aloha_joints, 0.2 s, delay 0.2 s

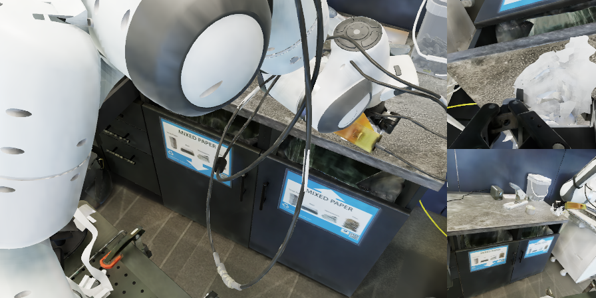R joints -11 27 2 -117 -1 174 -8, 708 -110 115, 48 -7 -87, 3 100 -6, 59. Camera 50 -275 726, 47 44 -76, 68 -73 0
[-0.185, 0.464, 0.028, -2.048, -0.019, 3.042, -0.132, 0.67]

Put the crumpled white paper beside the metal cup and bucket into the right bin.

[-0.160, 0.337, 0.028, -2.360, -0.006, 3.288, -0.092, 0.24]
